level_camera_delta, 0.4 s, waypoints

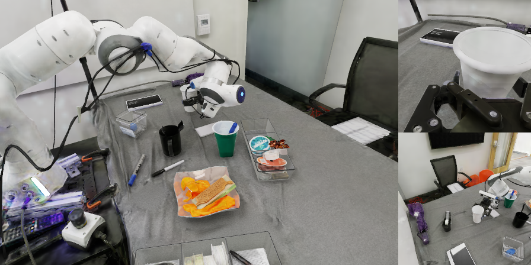R -83 525 1077, -65 34 68, 73 5 68, 77. Camera 606, -3 56 83, 100 6 0

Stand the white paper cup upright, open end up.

R509497503501504501501
